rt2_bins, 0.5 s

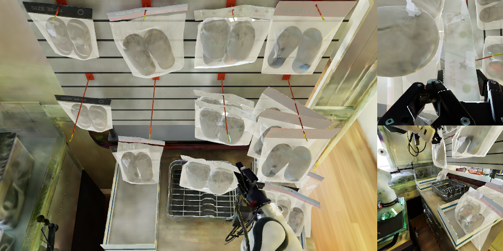R 477 -168 574, 90 44 -3, 5 -3 100, 46. Camera -16 2 1504, 59 2 -80, 3 -100 0

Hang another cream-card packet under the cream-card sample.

0 129 111 130 129 129 126 236
